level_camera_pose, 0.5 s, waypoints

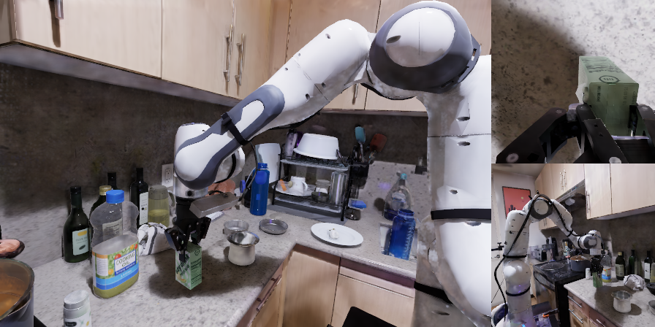R -129 352 594, 1 100 1, -59 1 -80, 35. Camera 470, 1 16 99, 100 -7 0
R468588399501600501441501420035

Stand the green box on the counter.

R470593407500600500445500416000
